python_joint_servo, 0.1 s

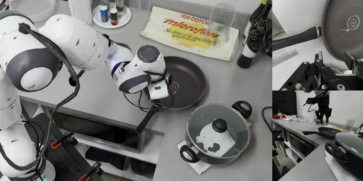R joints -10 10 -1 -137 9 164 63, 566 -120 157, 30 -2 -95, 94 14 29, 48. Camera 7 -547 1151, 40 43 -81, 73 -68 1
arm.servo_j([-0.180, 0.175, -0.025, -2.385, 0.149, 2.854, 1.091])
arm.gripper.move(0.048)

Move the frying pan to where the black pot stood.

arm.servo_j([-0.089, 0.193, 0.018, -2.530, 0.239, 3.079, 1.288])
arm.gripper.move(0.044)
